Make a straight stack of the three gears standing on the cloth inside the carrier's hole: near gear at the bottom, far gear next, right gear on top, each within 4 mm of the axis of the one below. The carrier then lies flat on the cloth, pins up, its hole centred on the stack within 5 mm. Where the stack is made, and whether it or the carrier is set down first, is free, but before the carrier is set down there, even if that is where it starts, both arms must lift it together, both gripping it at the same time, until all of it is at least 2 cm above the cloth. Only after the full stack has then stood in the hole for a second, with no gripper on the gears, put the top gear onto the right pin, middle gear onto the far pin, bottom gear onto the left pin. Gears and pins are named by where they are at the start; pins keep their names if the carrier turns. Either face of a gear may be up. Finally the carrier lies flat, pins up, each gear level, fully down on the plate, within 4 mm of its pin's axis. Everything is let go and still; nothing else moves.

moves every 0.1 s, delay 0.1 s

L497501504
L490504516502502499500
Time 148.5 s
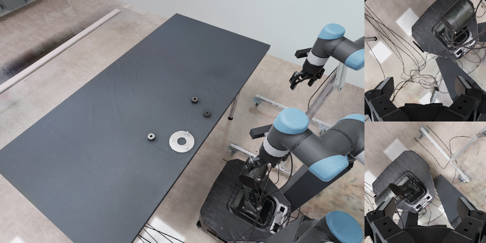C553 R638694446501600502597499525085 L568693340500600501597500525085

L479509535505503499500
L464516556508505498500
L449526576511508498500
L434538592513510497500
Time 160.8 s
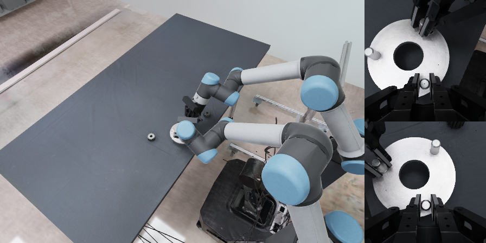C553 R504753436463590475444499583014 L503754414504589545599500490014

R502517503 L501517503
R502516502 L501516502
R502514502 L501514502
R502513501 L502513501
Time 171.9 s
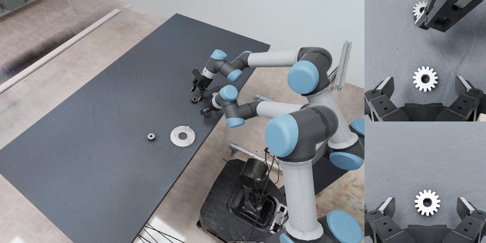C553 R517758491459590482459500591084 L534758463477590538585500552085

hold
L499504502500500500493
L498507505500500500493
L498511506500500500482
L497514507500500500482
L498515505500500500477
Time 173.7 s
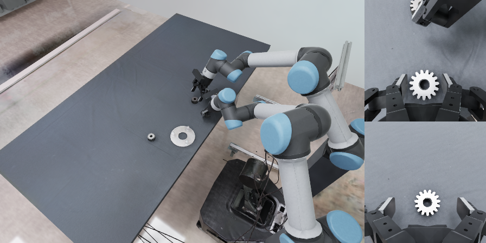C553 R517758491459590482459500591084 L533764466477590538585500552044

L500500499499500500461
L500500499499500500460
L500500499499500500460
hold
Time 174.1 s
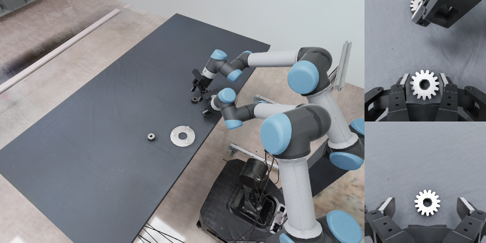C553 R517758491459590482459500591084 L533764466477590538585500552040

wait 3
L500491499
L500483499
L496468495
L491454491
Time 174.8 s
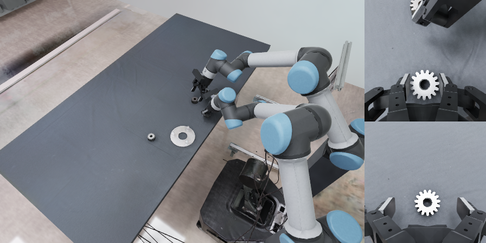C553 R517758491459590482459500591084 L534764465477590537585500552040

L487451488
L485453486
L487464489
L491474492
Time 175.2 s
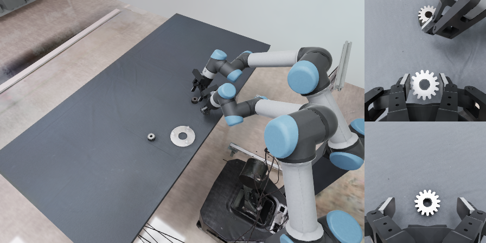C553 R517758491459590482459500591084 L531755463477590537585500552040

L494482496
L497488498
L498490499
L498492500
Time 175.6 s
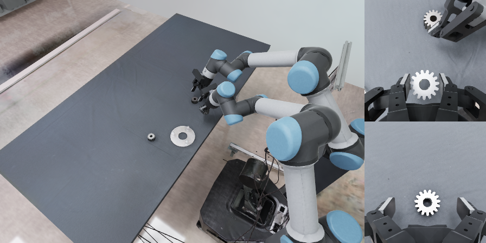C553 R517758491459590482459500591084 L530751461477590537585500552040

L499493500
L499495500
L500497500
hold
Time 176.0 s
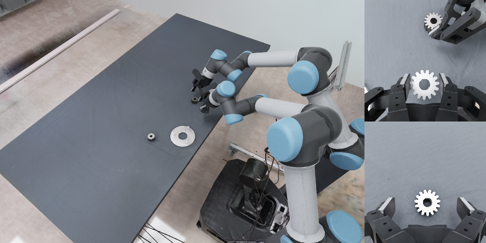C553 R517758491459590482459500591084 L529749461477590537585500552040

hold
hold
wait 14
L477502481500499500490
L429504437500496500490
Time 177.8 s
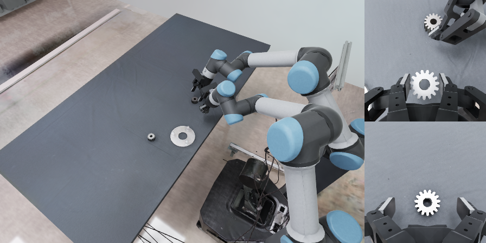C553 R517758491459590482459500591084 L529749461477590537585500552040

L388507390500493500490
L398505398500493500490
L423501420501495500490
L437499428501495500490
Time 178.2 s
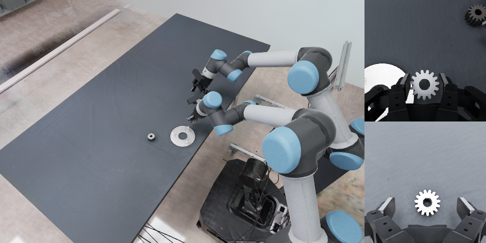C553 R517758491459590482459500591084 L510752442476590536583500556040

L459497452501497501490
L472495467
L484494481
L492494491
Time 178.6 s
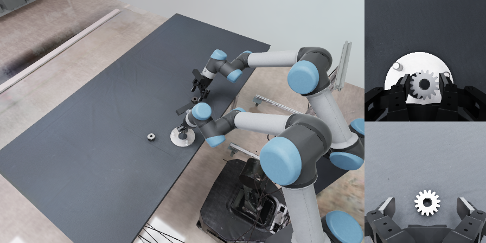C553 R517758491459590482459500591084 L498753429474590535581500559040

L496493496
L497493498
L498493499
L499495500
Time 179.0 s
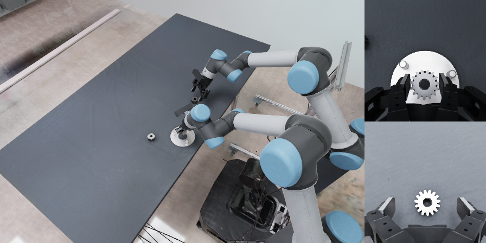C553 R517758491459590482459500591084 L497752427474590535581501559040

L500497501
hold
hold
hold
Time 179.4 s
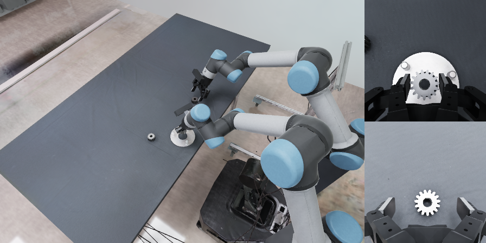C553 R517758491459590482459500591084 L497751427474590536581500559040

hold
L501506500
L501510500
L500515500
L500519500
L501522500
L501524499
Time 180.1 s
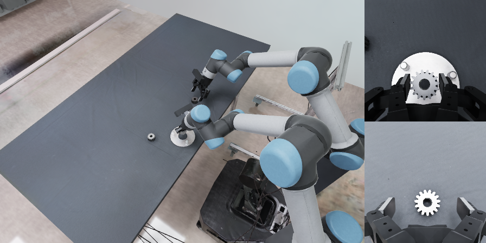C553 R517758491459590482459500591084 L497752428473589536581500559040

L501525499
L501525499
L501525499
L501525499
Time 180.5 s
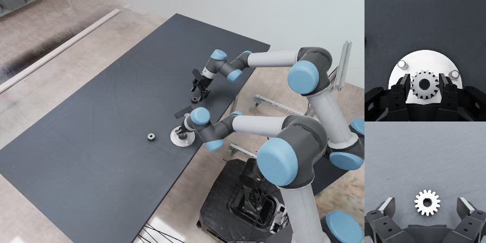C553 R517758491459590482459500591084 L497757428473589536581500559040

L501522499
L501518499
L501515499
L501512499
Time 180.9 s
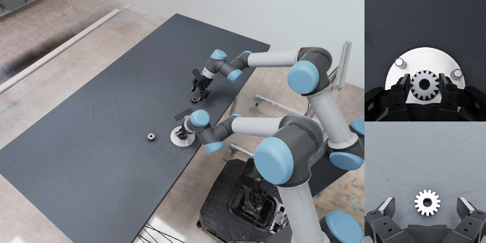C553 R517758491459590482459500591084 L497760428473589536581500559040

L501511499
L501510499
L501509499
L501509499
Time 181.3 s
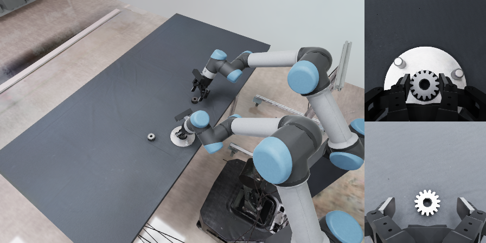C553 R517758491459590482459500591084 L497762428473589536581500559040

L501509499
L501508499
L501507499
L501505499
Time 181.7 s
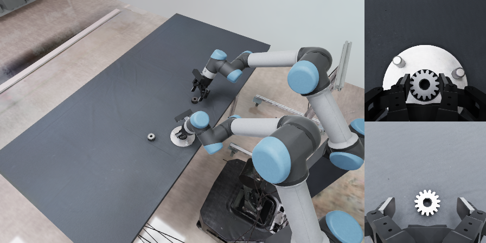C553 R517758491459590482459500591084 L497763428473589536581500559040

L501504499500500499517
L501503499500500499517
L500502499500500499517
L500501499500500500517
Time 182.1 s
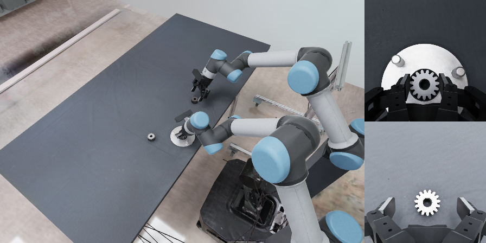C553 R517758491459590482459500591084 L497764428474590536581500559040

L500501499500500500517
hold
hold
hold
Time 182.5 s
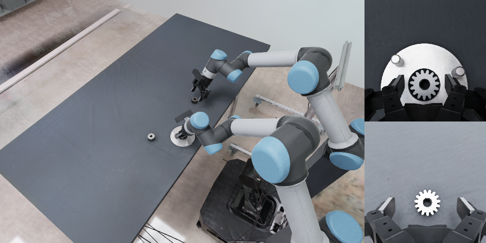C553 R517758491459590482459500591084 L497764428474590536581500559057

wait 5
L500490500
L500480500
L500470500500500500528
L499462501500500500528
L499466501500500500528
L498473502501500500528
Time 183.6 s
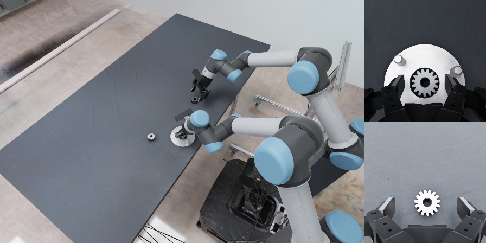C553 R517758491459590482459500591084 L497760427474590535581500559061

L498481502501500501519
L498486502
L499489502
L499491502
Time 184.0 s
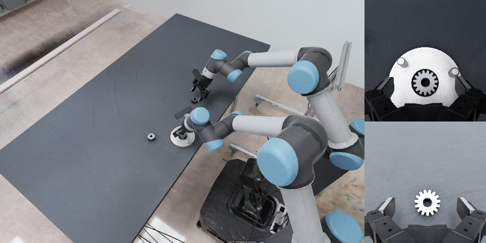C553 R517758491459590482459500591084 L497756427474590535581500559085

L499492502
L499495502
L500497501
hold
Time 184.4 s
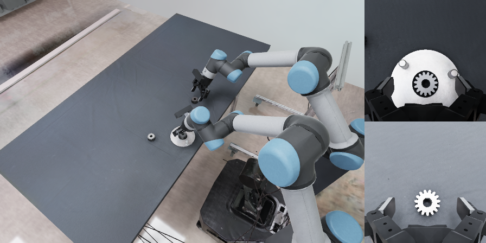C553 R517758491459590482459500591084 L497754427474590536581500559085

hold
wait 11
L491502501
L467503502
L434505501
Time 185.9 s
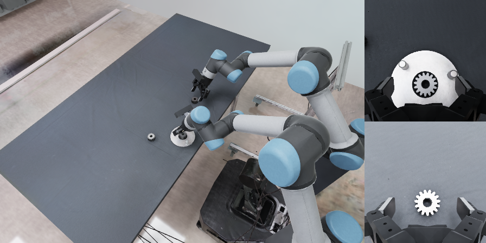C553 R517758491459590482459500591084 L496754427474589536581500559085

L402507497
L382509490
L380510483
L399509481
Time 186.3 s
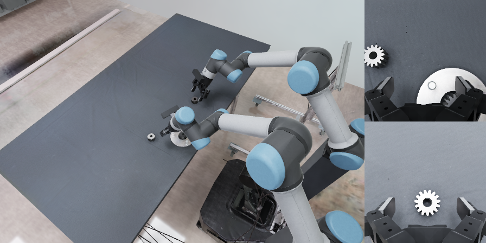C553 R517758491459590482459500591084 L477756427474589536581500559085

L429506484
L457504488
L477502493
L488501496
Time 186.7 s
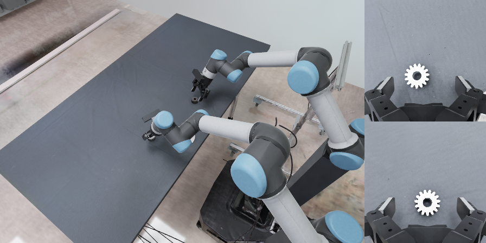C553 R517758491459590482459500591084 L458758423474589536581500559085

L494500498
L496500499
L498500500
hold
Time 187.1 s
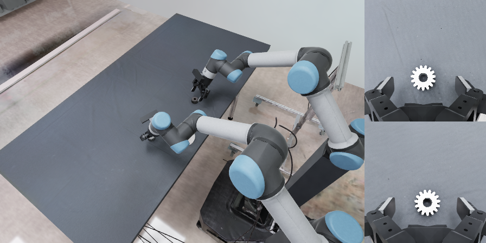C553 R517758491459590482459500591084 L456758422474589536581500559085

hold
hold
hold
L499504502500499500493
L496507504500499500493
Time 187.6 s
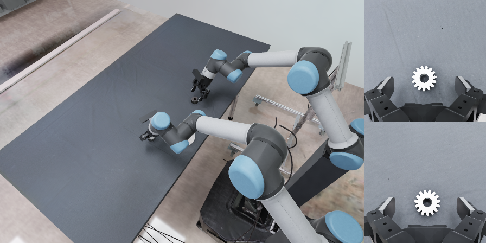C553 R517758491459590482459500591084 L455758422474589536581500559085

L495511506500499500482
L494514507500500500482
L495516506500500500477
L497516505500500500480
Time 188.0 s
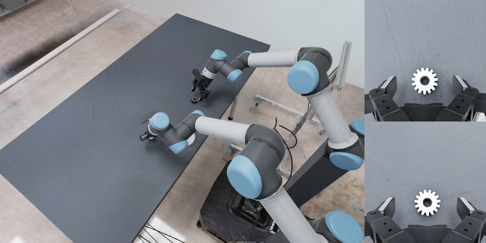C553 R517758491459590482459500591084 L454760423474590536581500559074

L498514503500500500487
L499512502500500500491
L500509502
L500505501
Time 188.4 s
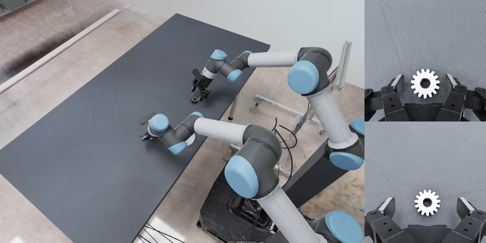C553 R517758491459590482459500591084 L454764424474590536581500559058

L500503501
hold
L500500501500500500460
L500500501500500500460
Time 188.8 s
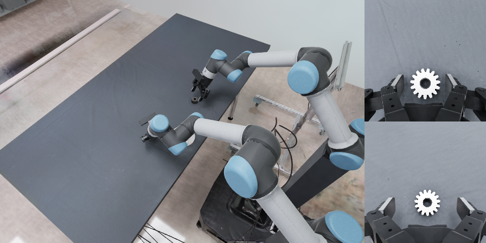C553 R517758491459590482459500591084 L454765424474590536581500559058

L500500501500500500460
hold
L500500501500500500460
L501500501500500500460
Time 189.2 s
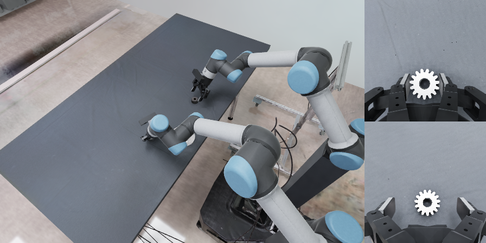C553 R517758491459590482459500591084 L453765424474590536581500559040

L501500501500500500460
L501500500500500500460
hold
hold
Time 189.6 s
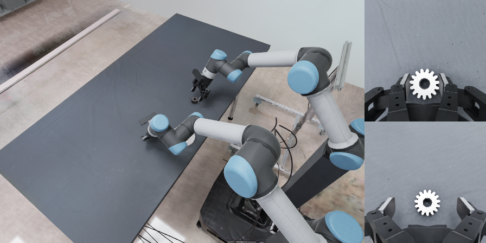C553 R517758491459590482459500591084 L454765424474590536581500559040

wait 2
L500492499
L500484499
L503469500
L505455500
L507451501
L509452501
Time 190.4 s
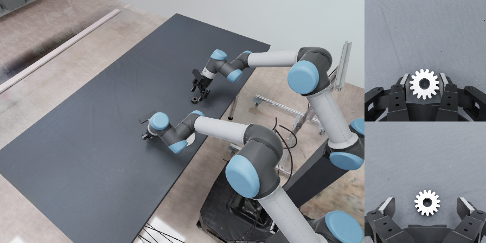C553 R517758491459590482459500591084 L454760424474590536581500559040

L508464500
L506474500
L503483500
L502489500
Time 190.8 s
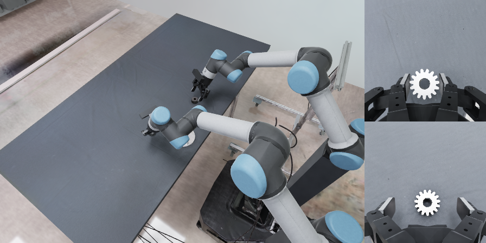C553 R517758491459590482459500591084 L456752425474590536581500559040

L500492500
L500493500
L500494500
L500495500
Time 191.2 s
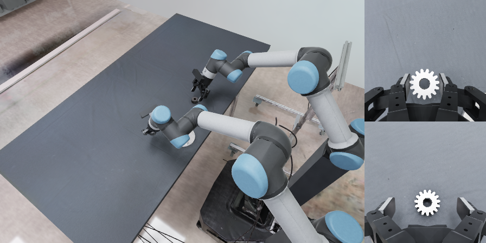C553 R517758491459590482459500591084 L456751425474590536581500559040

L500497500
hold
hold
hold
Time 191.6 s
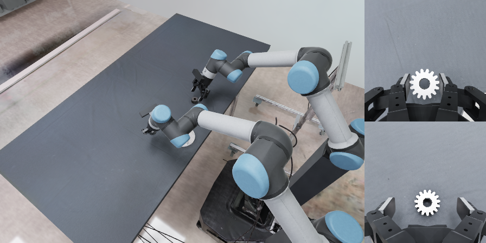C553 R517758491459590482459500591084 L456749425474590536581500559040

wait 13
L509502502
L531503507
L562504512
L593502513
L613501510
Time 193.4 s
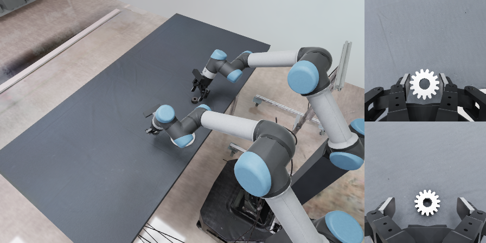C553 R517758491459590482459500591084 L463751426474590535581500559040

L617500504
L599499499
L569497496
L541496496
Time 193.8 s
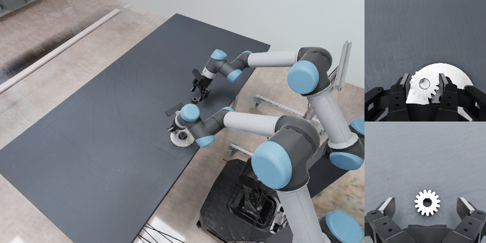C553 R517758491459590482459500591084 L489753428475590535581500559040

L521495498
L510494499
L504494500
L502494500
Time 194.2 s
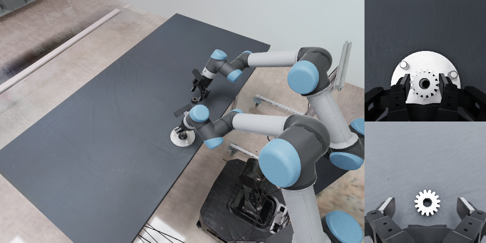C553 R517758491459590482459500591084 L497753427475590535581500559040

L500494500
L500496500
L499497500
hold
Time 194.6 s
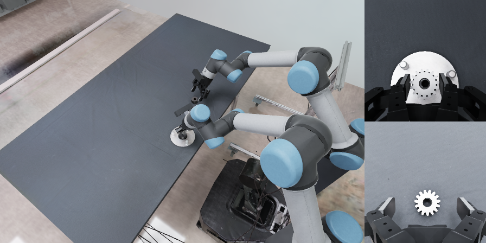C553 R517758491459590482459500591084 L497752427474590536581500559040

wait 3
L500506500
L500511499
L500516499
L500520499
L501519499
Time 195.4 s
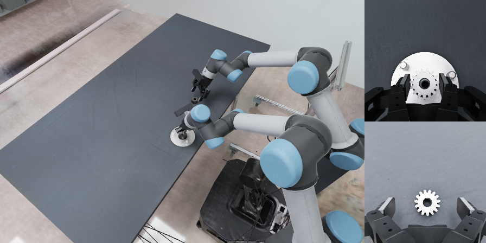C553 R517758491459590482459500591084 L497752428474589536581500559040

L501517498
L501514498
L501512498
L501511498
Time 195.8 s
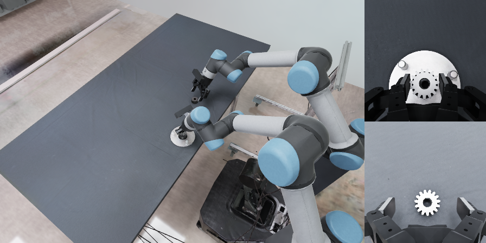C553 R517758491459590482459500591084 L497755428474589536581500559040

L501510498
L501509498
L501509498
L501509498
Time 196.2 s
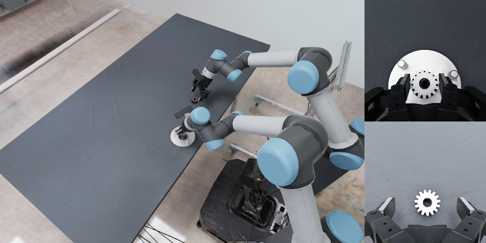C553 R517758491459590482459500591084 L497756428474589536581500559040

L501508499
L500507499
L500505499
L500503500
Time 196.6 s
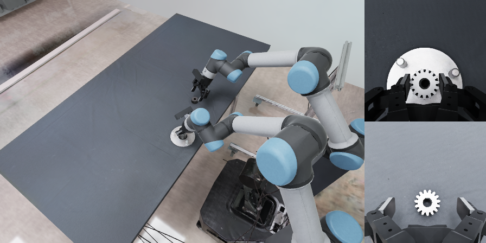C553 R517758491459590482459500591084 L497758427474590536581500559040

L500501500500500500517
L500500500500500500517
L500500500500500500517
L500500500500500500517
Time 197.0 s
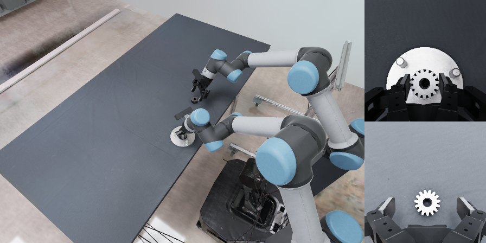C553 R517758491459590482459500591084 L497758427474590536581500559040

L500500500500500500517
hold
hold
hold
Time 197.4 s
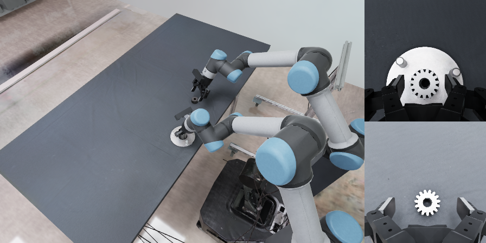C553 R517758491459590482459500591084 L497759427474590536581500559057

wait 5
L500491500
L500483500
L500474500500500500528
L500467501500500500528
L499471501500500501528
L499477502501500501528
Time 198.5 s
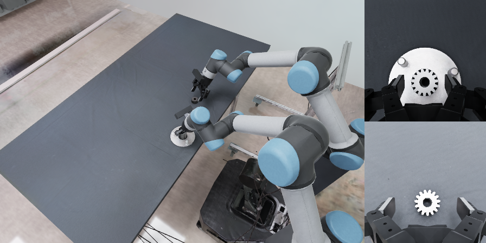C553 R517758491459590482459500591084 L497755427474590535581500559061

L499484502501500501519
L499489502501500501505
L499491502
L499492502
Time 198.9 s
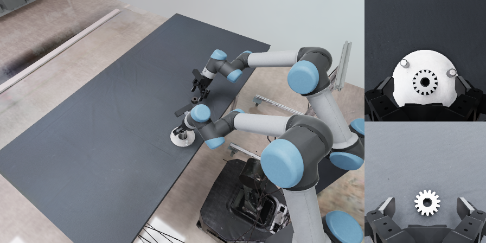C553 R517758491459590482459500591084 L497752427474590535581500559085

L499493502
L499495502
L500497502
hold
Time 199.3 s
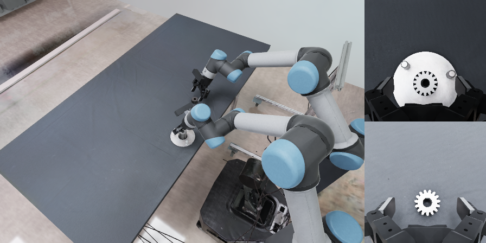C553 R517758491459590482459500591084 L497750427474590536581500559085

hold
hold
hold
L500502499
L500502499
L500502499
L500502499
hold
hold
hold
hold
L500502499
L500502499
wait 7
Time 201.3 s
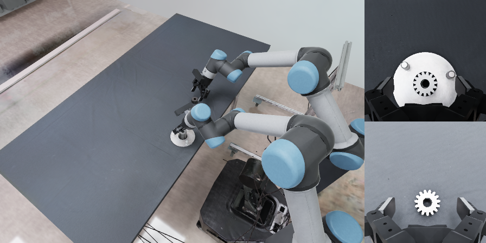C553 R517758491459590482459500591084 L497750427473590536581500559085

L482493478
L447479427
L417465375
L425466385
L444471411
